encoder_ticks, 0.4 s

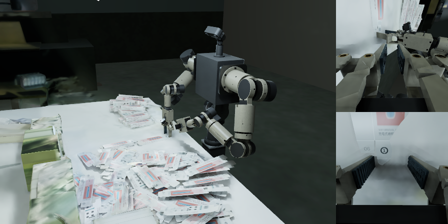R joints 146 -108 17 77 51 -105 -106, 299 -106 10, 0 0 -100, 17 -99 0, 55. L joints -99 -73 151 -125 -41 54 -74, 289 46 126, 1 -90 -43, 13 -43 90, 17. Camera 944 1677 861, -32 -88 -34, -94 34 0
3711,820,2237,2920,2628,848,844,55,917,1213,3766,621,1578,2660,1211,17

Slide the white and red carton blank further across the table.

3713,819,2239,2922,2629,845,845,39,917,1213,3766,621,1578,2660,1211,18
